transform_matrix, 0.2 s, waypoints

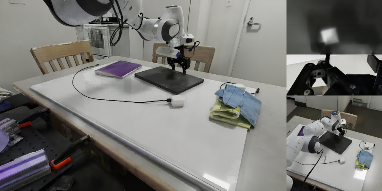R 858 -84 14, 26 -5 -96, 22 97 1, 77. Camera 43 -451 312, 70 55 -46, 61 -79 -1
matrix: -0.938 0.224 0.265 0.858 0.218 0.974 -0.055 -0.084 -0.270 0.006 -0.963 0.014; gripper: 0.077

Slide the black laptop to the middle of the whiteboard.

matrix: -0.969 0.181 0.165 0.807 0.179 0.983 -0.031 -0.066 -0.168 0.000 -0.986 0.010; gripper: 0.078
